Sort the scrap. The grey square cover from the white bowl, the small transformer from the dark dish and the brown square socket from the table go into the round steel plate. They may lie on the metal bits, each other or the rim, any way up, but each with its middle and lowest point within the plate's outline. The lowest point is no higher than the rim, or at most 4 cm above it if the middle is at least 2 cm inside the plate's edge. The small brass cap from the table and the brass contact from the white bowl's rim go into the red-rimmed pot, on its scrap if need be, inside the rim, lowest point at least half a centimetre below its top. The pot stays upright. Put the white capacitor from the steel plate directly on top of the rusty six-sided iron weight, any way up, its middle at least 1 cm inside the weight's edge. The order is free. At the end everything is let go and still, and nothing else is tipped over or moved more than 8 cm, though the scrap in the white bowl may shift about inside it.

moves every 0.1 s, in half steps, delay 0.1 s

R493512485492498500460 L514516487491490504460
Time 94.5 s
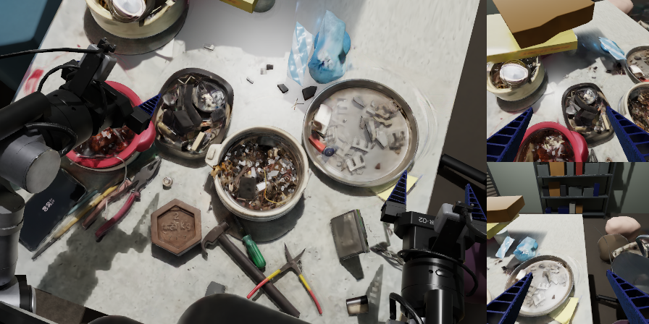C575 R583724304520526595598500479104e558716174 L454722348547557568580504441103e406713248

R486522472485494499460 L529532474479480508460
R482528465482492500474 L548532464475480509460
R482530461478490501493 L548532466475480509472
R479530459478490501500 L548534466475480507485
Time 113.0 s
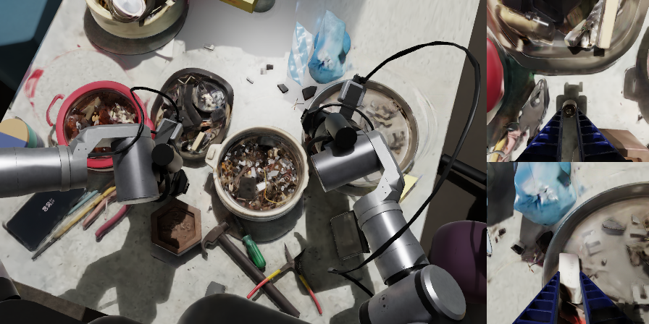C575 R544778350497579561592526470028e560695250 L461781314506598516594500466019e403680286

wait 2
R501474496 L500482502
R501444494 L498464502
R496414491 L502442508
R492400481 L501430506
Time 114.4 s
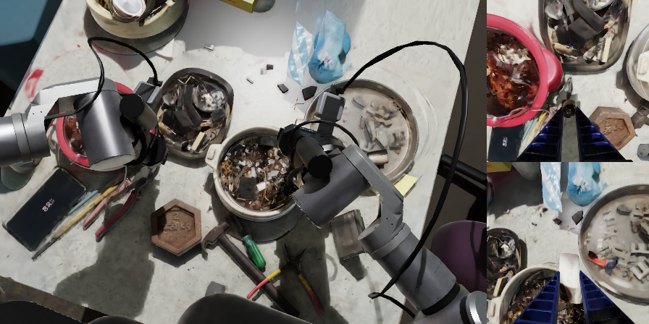C575 R528755332491580559595525481028e574696242 L453756323506599516594500466019e396665286

R440498459502488500490 L468498541
R440498459500488498490 L467498539
R441496461500486498490 L467500539
R443496461502486500490e481520490 L468500541
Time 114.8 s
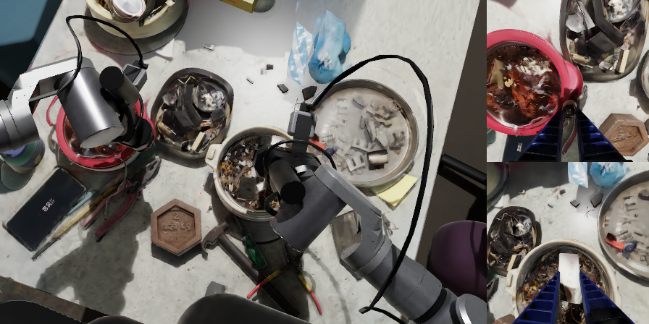C575 R517755324487580558597524489028e573699240 L446756331506599516594500466019e395663285

R442498459502486500490e480522490 L468500541
R440498459500488500490 L468502541
R443496461500488500490 L472506541
R442496459500486500490 L474510540
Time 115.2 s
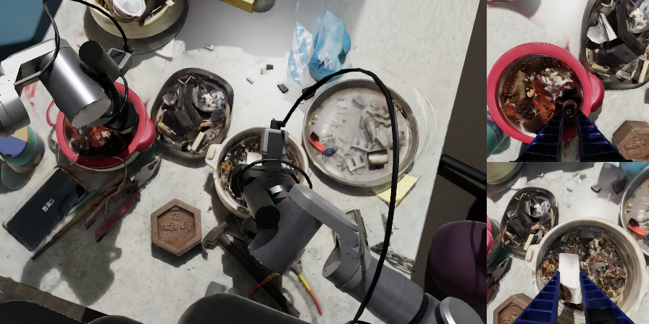C575 R505755315482580557597523498028e569702239 L439756339506599516594500466019e395664286

R443498461500486498490 L479522535
R443498461502488498490 L484532530
R443496461502488500490 L490536520
R442496459500486500490 L491536514
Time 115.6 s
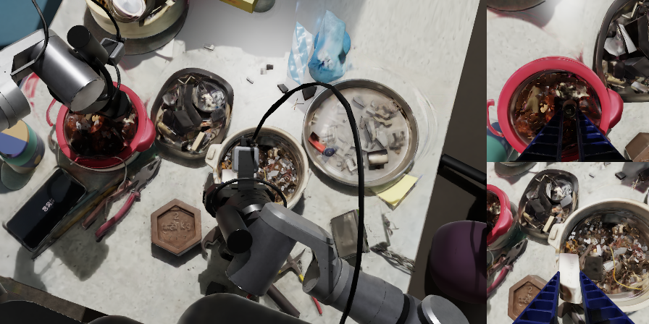C575 R493755307478580555597522507028e564704239 L435761346506598516594500466019e398667287

R443498461500486498490 L492530512
R443498461502486498490 L492526510
R443498461502486500490 L497514507e505518497
R443502461502486500490e479492517 L500506502e501512496
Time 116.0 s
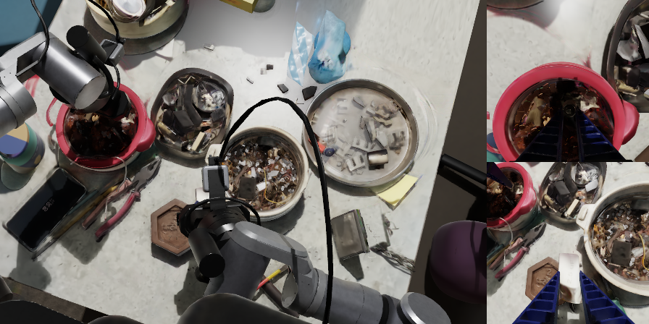C575 R480755297472581552596522517028e558706239 L433768348506599516594500466019e400671288

R446516466502490500490e477494515
R452524475502492498490
R472520485
R485522495
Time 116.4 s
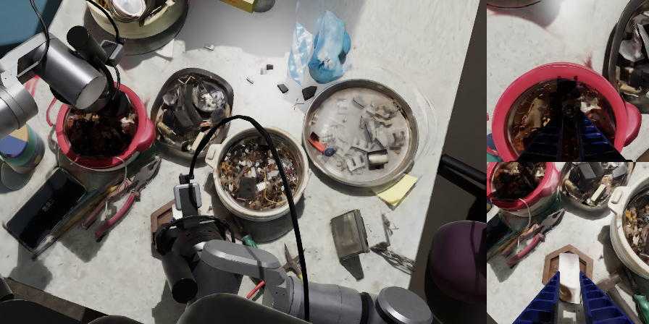C575 R472759291470581551595521522028e554706241 L433768348506599516594500467019e400672287

R488530500
R487530499e495496507
R491524498e498492511
R495512503
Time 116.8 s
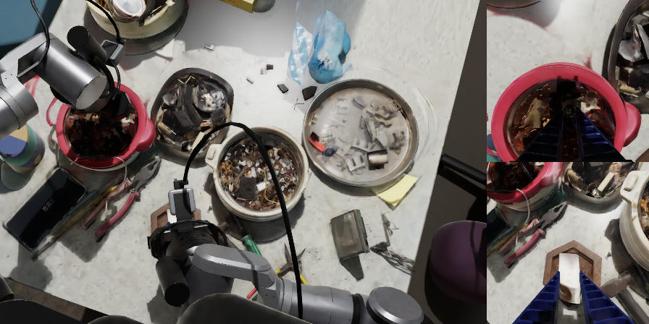C575 R469764290470581551595522522028e552706241 L434768348506599516594500467019e400672287

R495510503
R495508503
R494510501
R494510501e500492510
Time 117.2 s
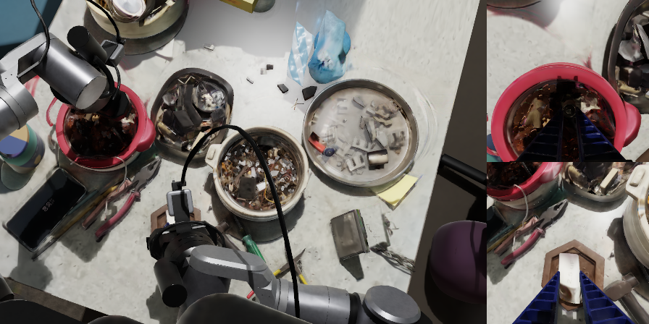C575 R468767291470581551595521522028e551706241 L434768348506599516594500467019e400672287

R496512501e500490512
R497510505
R498506502
hold
